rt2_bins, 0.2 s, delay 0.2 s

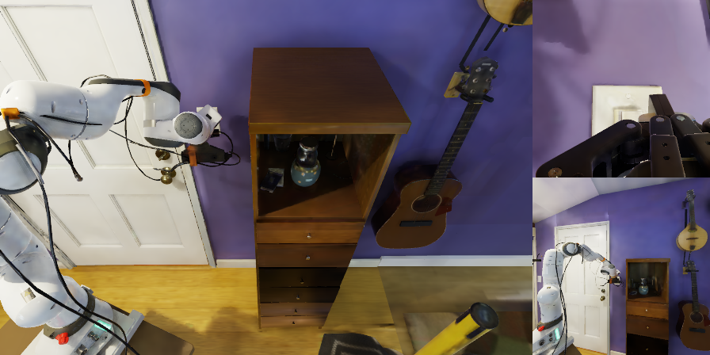R 67 659 -303, -36 64 -68, -88 -48 2, 0. Camera 624 -75 401, -26 64 -72, 92 38 0

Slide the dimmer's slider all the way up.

0 128 128 128 128 128 128 255
